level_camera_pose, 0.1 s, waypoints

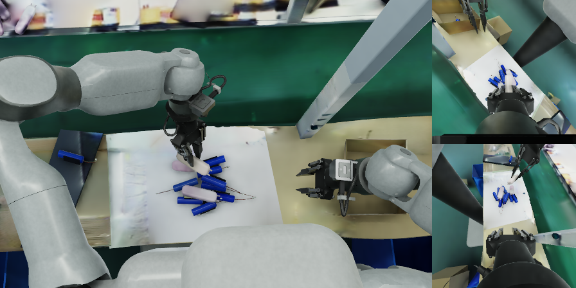R 204 1200 120, -43 90 1, 4 1 100, 34. L -53 1203 174, 10 86 -51, -60 -35 -72, 25. Camera 1321, 0 98 18, 100 0 0
R551800280457590501504501600034 L487801294510586449440465428025

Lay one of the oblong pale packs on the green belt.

R551800280457590501504501600035 L487800295510586450440465428000
